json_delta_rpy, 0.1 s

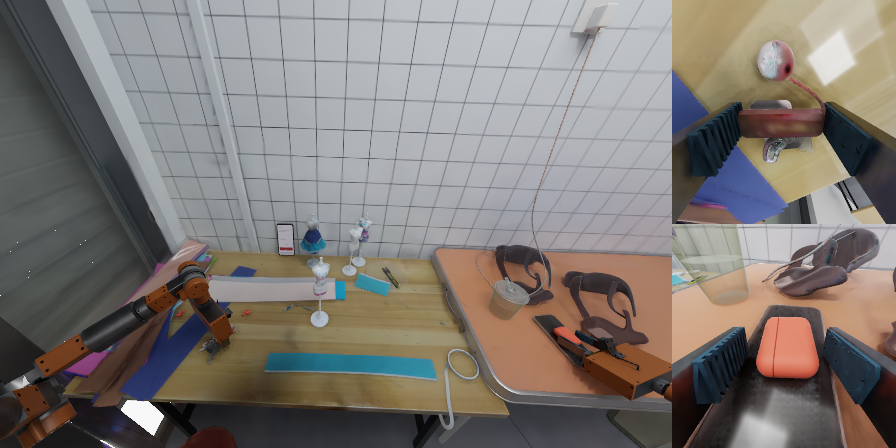R 440 -724 77, 89 25 -38, 27 -96 0, 61. L 460 360 35, -1 0 -100, -65 -76 0, 62. Base. Camera 56 -1 739, 83 0 -56, 0 -100 2

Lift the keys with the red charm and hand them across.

{"right": {"position": {"x": -1.6, "y": -0.5, "z": 4.9}, "rotation": {"roll": 0.2, "pitch": -0.2, "yaw": 0.0}}, "left": {"position": {"x": -1.6, "y": -0.3, "z": 3.0}, "rotation": {"roll": 0.1, "pitch": 0.3, "yaw": -0.3}, "grip": 0.55}}
